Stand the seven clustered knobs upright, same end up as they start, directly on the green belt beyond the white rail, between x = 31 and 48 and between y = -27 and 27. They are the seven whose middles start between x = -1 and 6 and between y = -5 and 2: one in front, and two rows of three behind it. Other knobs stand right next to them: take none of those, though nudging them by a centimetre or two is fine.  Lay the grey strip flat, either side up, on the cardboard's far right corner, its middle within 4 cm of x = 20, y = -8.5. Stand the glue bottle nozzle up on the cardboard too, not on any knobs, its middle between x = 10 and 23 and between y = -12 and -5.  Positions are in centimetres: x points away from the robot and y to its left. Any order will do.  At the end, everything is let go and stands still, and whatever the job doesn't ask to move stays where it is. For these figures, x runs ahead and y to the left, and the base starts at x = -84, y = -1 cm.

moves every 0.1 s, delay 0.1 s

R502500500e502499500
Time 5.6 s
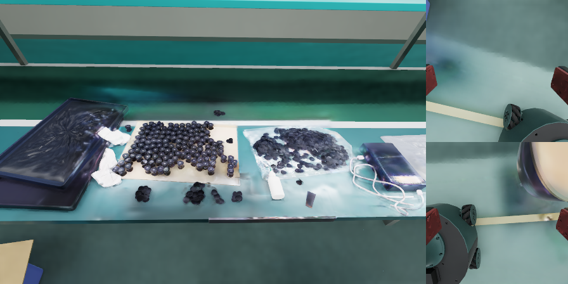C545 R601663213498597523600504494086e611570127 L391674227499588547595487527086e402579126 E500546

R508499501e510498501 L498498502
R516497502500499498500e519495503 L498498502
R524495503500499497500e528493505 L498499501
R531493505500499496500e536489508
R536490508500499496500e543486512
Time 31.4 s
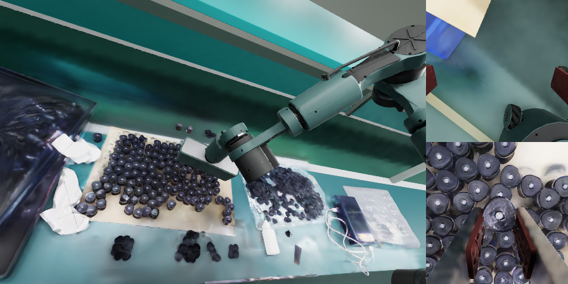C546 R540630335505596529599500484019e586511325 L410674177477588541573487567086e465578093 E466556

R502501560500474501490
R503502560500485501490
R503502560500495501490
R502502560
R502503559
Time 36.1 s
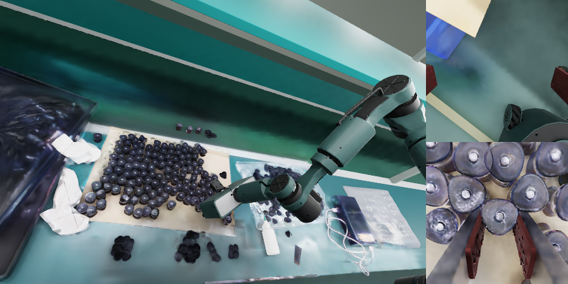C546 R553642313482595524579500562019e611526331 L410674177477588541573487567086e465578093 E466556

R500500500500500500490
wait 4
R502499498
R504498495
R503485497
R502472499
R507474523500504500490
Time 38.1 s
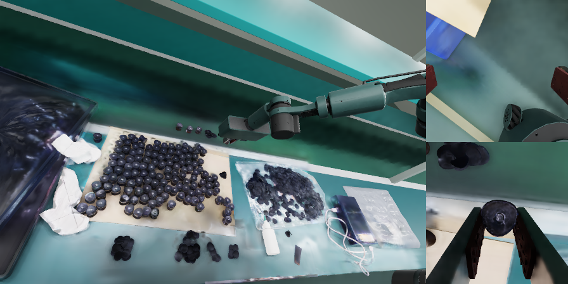C546 R569632374495595530598499518019e620515326 L410674177477588541573487567086e465578093 E466556

R508528534
R504525516
R501519502
R499510499500500500514
R500504500500500500506
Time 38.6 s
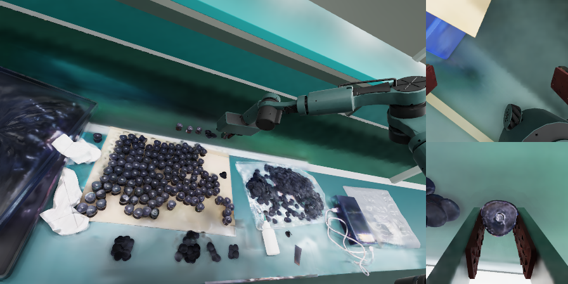C546 R571642386495596529599500517023e617524330 L410674177477588541573487567086e465578093 E466556

hold
hold
hold
hold
R500491497
R501483494
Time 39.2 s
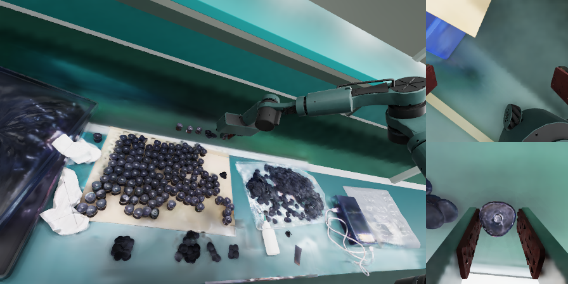C546 R572642386495596529599500517026e617524330 L410674177477588541573487567086e465578093 E466556

R496478476500499500500
R492477459500498500500
R489485450500494500500
R486495445500491500500
R485498442500490500500
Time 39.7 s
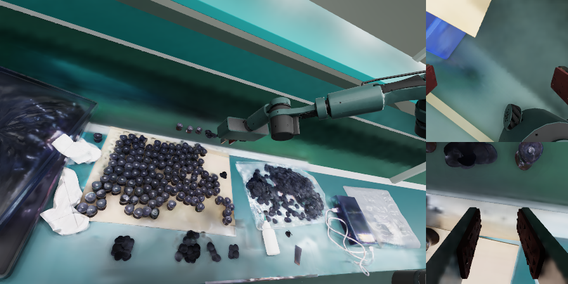C546 R566633367493595529597501523026e620514326 L410674177477588541573487567086e465578093 E466556

R485498442500490500500
R485498443500489500500
R485499442500489500500
R485499442500491500500
R485499441500492500500
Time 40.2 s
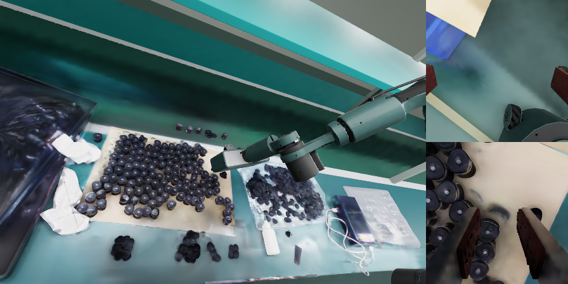C546 R558632336487595528592501540026e619513325 L410674177477588541573487567086e465578093 E466556

R485498442500495500500
R485499441
R486503450
R487506458
R492509477
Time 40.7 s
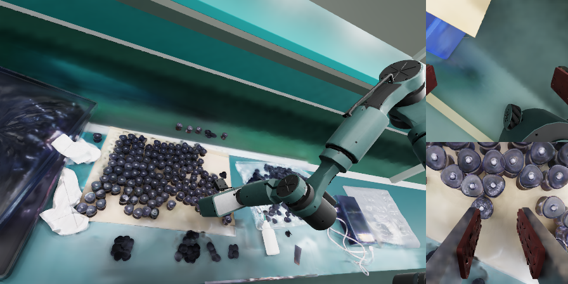C546 R550632307486595527590501544026e604520330 L410674177477588541573487567086e465578093 E466556

R495512493
R498508500
R500502499
hold
hold
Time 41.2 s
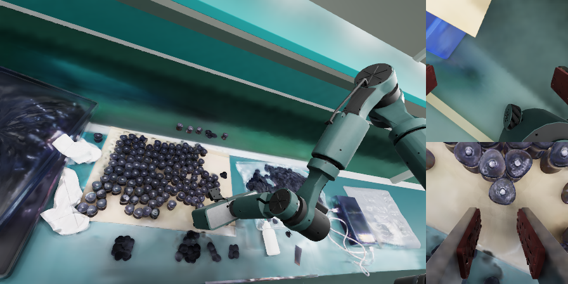C546 R548636303486595527589501545026e596526331 L410674177477588541573487567086e465578093 E466556

R501505501
R501509502
R499513505
R498515507
R497509508
R495502509
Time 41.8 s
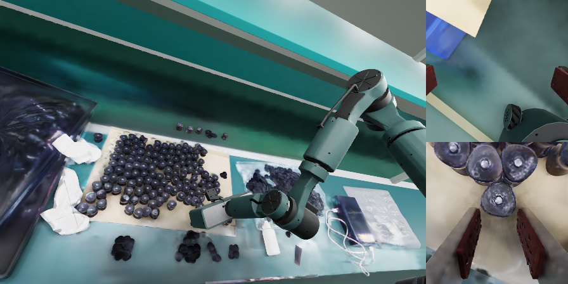C546 R548641305486595527589500545026e596529332 L410674177477588541573487567086e465578093 E466556

R496500507
R498500505
R499500503500500500484
R499500501500500500483
R500500500500500500489
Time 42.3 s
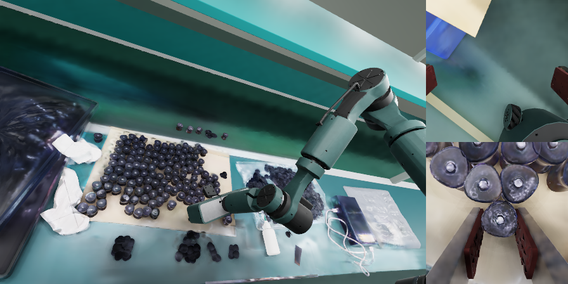C546 R547642307486595527589500545020e596528332 L410674177477588541573487567086e465578093 E466556

R501500500500500500489
R500500500500500500489
hold
R501499498
R502498497
R501485498
R501473499
R509474522501501500490
R518478543501503500490
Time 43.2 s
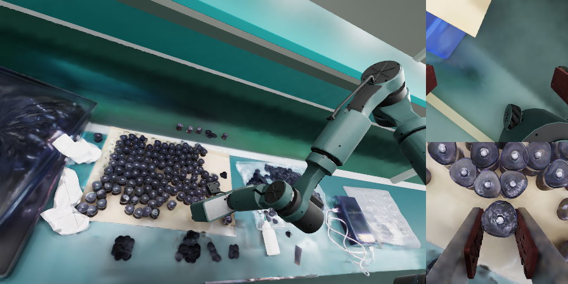C546 R548635308486595526589500546020e600522330 L410674177477588541573487567086e465578093 E466556

R522488555500508500490
R523497560500511500490
R524500560500512500490
R524501560500513500490
R524501559500513501490
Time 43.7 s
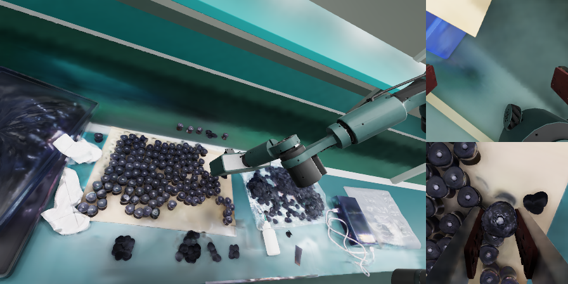C546 R560631338492596528595499531020e619512325 L410674177477588541573487567086e465578093 E466556

R524501559500512501490
R524501560501507500490
R523501559500504500490
R523501559
R523501558
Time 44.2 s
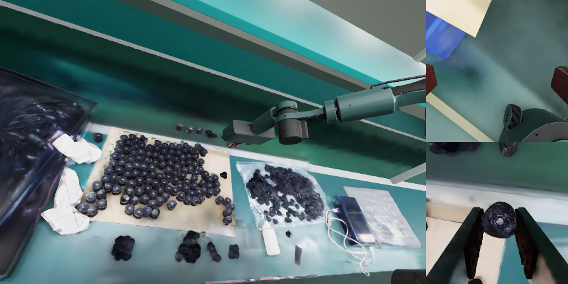C546 R572631367495595529598499518020e624513324 L410674177477588541573487567086e465578093 E466556

R518515544
R512529530
R507526513
R502519501
R499510500500500500514
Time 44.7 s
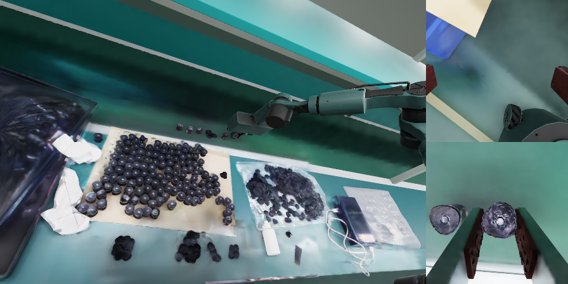C546 R581641388495596529599500516020e623523328 L410674177477588541573487567086e465578093 E466556

R500503500500499500506
hold
hold
hold
hold
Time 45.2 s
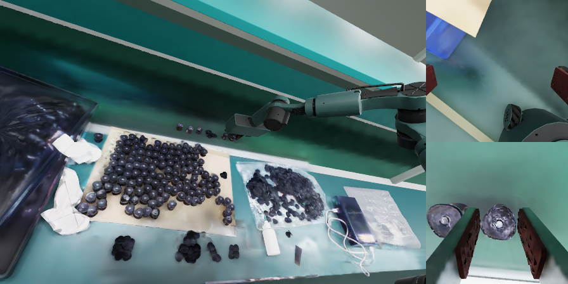C546 R580642388495596529599500517027e623523328 L410674177477588541573487567086e465578093 E466556

R501491496
R501481492
R493478472500494500500
R487478453501488500500
R483487444501479500500
R480494442500471500500
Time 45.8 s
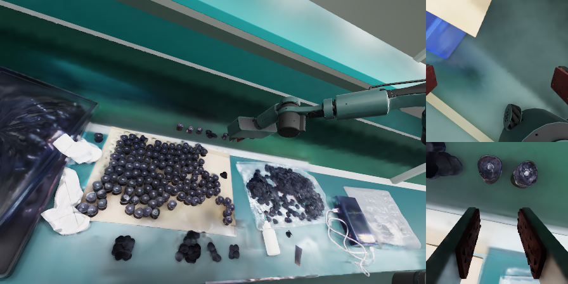C546 R575633373490595529595500531027e628516324 L410674177477588541573487567086e465578093 E466556

R479498439500467500500
R479498439500466500500
R480498439500469500500
R480498439500472500500
R480498439500481500500
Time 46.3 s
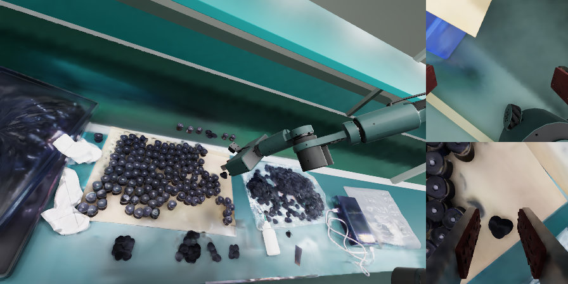C546 R564632340476595519560500580027e633513321 L410674177477588541573487567086e465578093 E466556

R479498439500490500500
R481502446500495500500
R482505453
R488510473
R493513490
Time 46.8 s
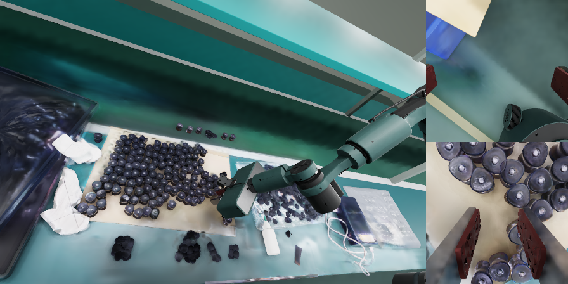C546 R555633313475595516550499587027e627519325 L410674177477588541573487567086e465578093 E466556

R497508498
R499502499
hold
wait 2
R499505501
R498510502
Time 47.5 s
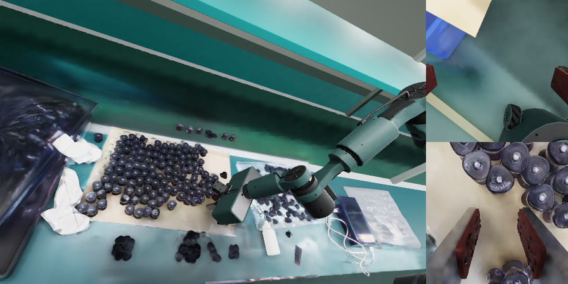C546 R553637310474596515548500587027e623523328 L410674177477588541573487567086e465578093 E466556

R494513503
R491515505
R489509506
R489502506
R492500504
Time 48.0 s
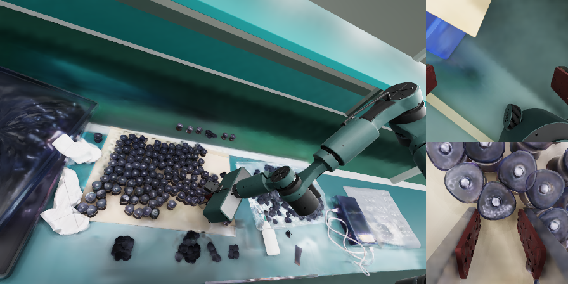C546 R549642313474595515549499587027e618527330 L410674177477588541573487567086e465578093 E466556

R495500502
R498500501500499500483
R499499500500499500483
R500499500500500500490
R500500500500500500490
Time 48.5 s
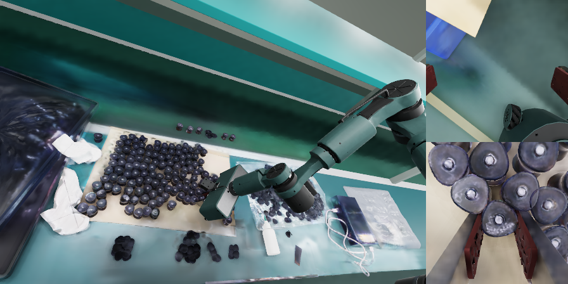C546 R547642314474595515548500588020e616526330 L410674177477588541573487567086e465578093 E466556

R500500500500500500490
hold
R503499499
R506498497
R504486498
R502475500
R512474520500504500490
R522476539500508500490
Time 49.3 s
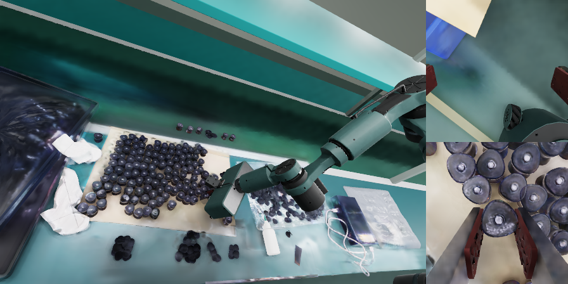C546 R548636313474595515548499588020e618522329 L410674177477588541573487567086e465578093 E466556

R527487551500520500490
R529497555500531501490
R530501555501535500490
R530502555500537500490
R530501555500535500490
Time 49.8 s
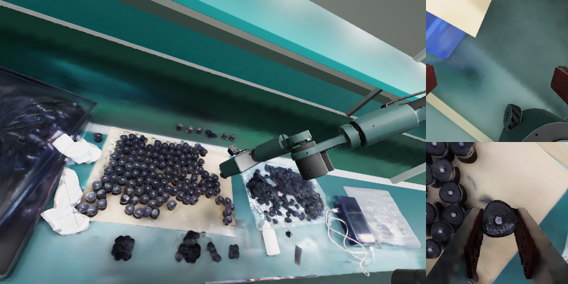C546 R565631342484595525584500554020e631514322 L410674177477588541573487567086e465578093 E466556

R530501555500532500490
R529501554500519500490
R529501554500508500490
R529502555500504500490
R530502555
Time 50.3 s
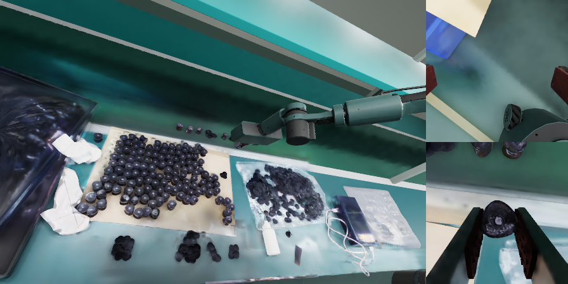C546 R581632372495596529598499519020e632516323 L410674177477588541573487567086e465578093 E466556

R522515540
R514528526
R507526511
R502519501
R500509499500500500514
